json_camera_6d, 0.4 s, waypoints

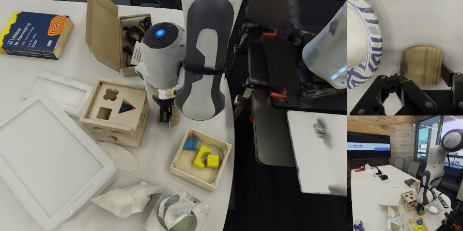R -19 -2 749, 3 44 90, -6 90 -44, 63. Camera 679, -1 -45 -90
{"arm": {"position": [-0.019, -0.002, 0.749], "rotation": [0.998, 0.043, -0.049, -0.060, 0.896, -0.440], "gripper": 0.063}}

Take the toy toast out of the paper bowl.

{"arm": {"position": [-0.021, -0.001, 0.749], "rotation": [0.998, 0.056, -0.041, -0.068, 0.895, -0.441], "gripper": 0.075}}
